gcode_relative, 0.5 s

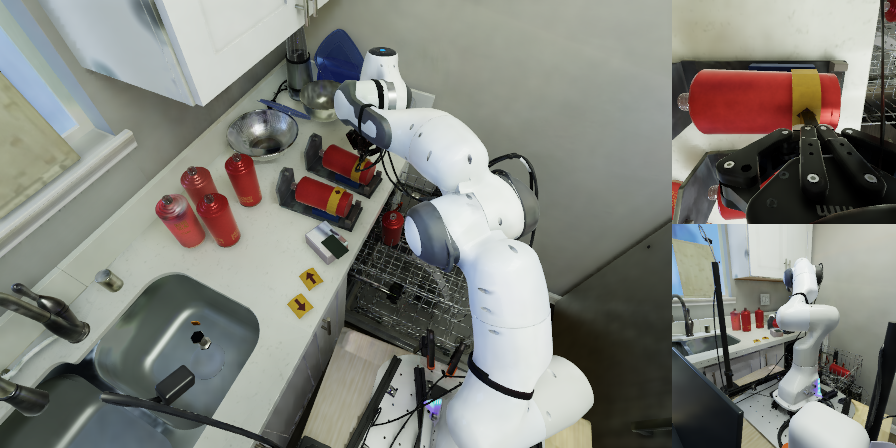R 523 -536 115, 6 6 -100, -100 8 -6, 0. Camera 249 197 878, 25 -50 -83, -89 -45 0

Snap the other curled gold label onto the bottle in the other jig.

G91 G1 X-0.3 Y0.0 Z0.0
